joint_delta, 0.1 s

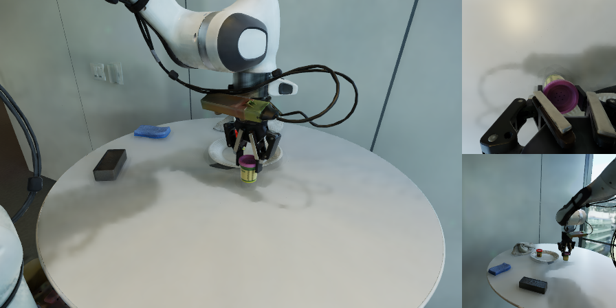R joints -11 -7 -12 -133 -4 127 -5, 455 -192 56, 0 -1 -100, 26 96 -1, 52. Camera -62 -350 346, 84 33 -44, 38 -92 3

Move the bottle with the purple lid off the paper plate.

R499520498496508521497518
